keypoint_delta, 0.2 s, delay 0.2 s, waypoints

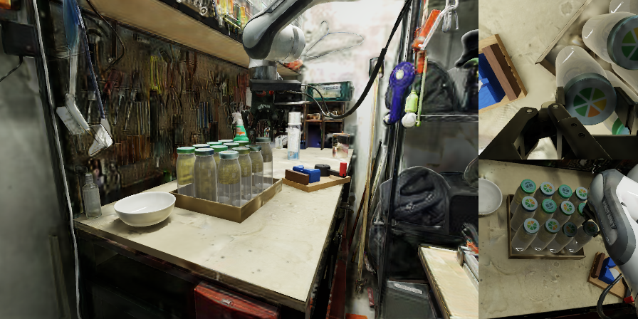R 76 84 768, 1 100 -2, -98 1 -17, 52. Camera 262, 0 19 98, 100 1 0

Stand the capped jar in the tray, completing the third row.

R499517498457502498536500511
